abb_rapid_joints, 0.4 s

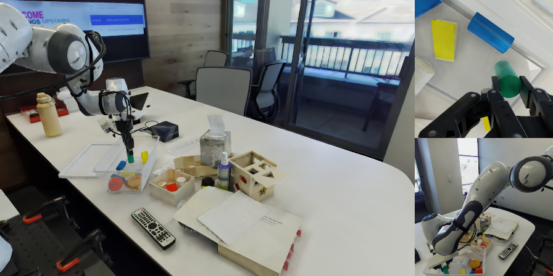R joints 24 66 9 -75 -17 139 59, 619 363 74, 1 -4 -100, 33 94 -4, 29. Camera 41 -599 649, 69 58 -43, 64 -77 -1
MoveAbsJ [23.9,65.6,9.0,-74.8,-16.9,138.6,58.5], vmax, fine, tool0;
g_MoveTo 28.7;

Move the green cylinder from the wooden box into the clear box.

MoveAbsJ [24.3,67.6,8.8,-72.3,-15.9,138.4,57.7], vmax, fine, tool0;
g_MoveTo 0.0;
